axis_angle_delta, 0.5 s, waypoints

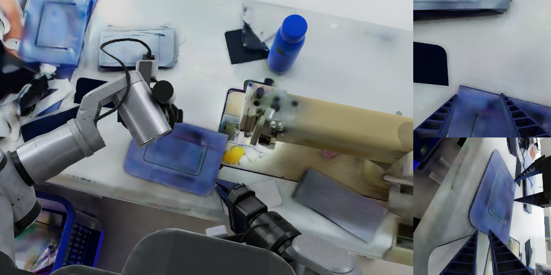R 280 -8 20, 42 70 -58, 60 26 75, 19. L 402 164 15, 24 5 -97, 20 -98 0, 70. Camera 139 -15 1134, 21 5 -98, 21 -98 0

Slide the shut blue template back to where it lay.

right position: -3.2 0.6 0.0; rotation: -0.19 -0.36 0.91 16.0; gripper: 2.0
left position: -2.9 -0.1 -0.1; rotation: 0.04 0.03 -1.00 1.8; gripper: 7.0
